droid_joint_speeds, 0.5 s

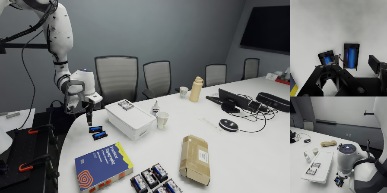R joints 31 37 -3 -141 17 178 22, 392 187 84, -1 0 -100, 20 98 0, 66. Camera 293 -611 664, 47 76 -45, 87 -49 8

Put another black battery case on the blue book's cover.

[0.01, 0.09, 0.02, 0.05, 0.01, 0.04, 0.02, 0.25]
